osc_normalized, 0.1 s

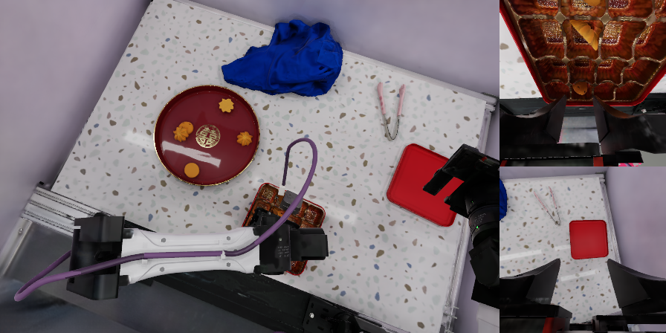R 362 -348 262, 75 -24 -61, -19 -97 15, 89. L 117 -44 69, 10 0 -99, -7 -100 -1, 50. Camera 153 0 757, 20 8 -98, 35 -94 0

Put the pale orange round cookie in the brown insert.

[0.000, 0.000, 0.000, 0.000, 0.000, 0.000, -1.00, 0.001, 0.004, 0.051, 0.000, 0.000, 0.000, -0.10]
